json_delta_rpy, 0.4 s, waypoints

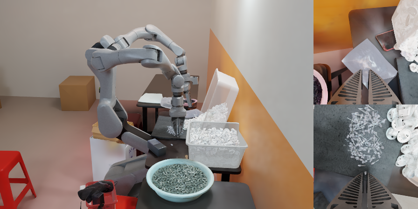R 450 -118 29, 4 -9 -99, 98 21 2, 10. L 525 319 61, 22 -13 -97, -19 -98 9, 18. Camera 492 -1764 819, -10 93 -34, 99 10 0

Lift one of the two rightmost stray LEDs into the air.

{"right": {"position": {"x": 1.4, "y": -1.1, "z": -12.6}, "rotation": {"roll": 0.0, "pitch": -0.2, "yaw": 0.1}, "grip": 0.09}, "left": {"position": {"x": 0.0, "y": 0.1, "z": 0.0}, "rotation": {"roll": -0.1, "pitch": 0.1, "yaw": 0.1}}}
